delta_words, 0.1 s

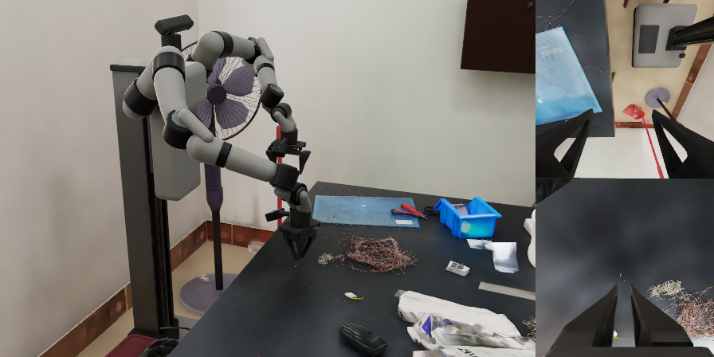R 84 778 1536, -1 100 0, 69 1 73, 19. L 66 692 1988, -2 100 0, -94 -2 35, 89. Camera 815, 0 34 94, 100 0 0

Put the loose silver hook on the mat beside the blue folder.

R left 1 near 4 ccw 1 open 1 L close 1
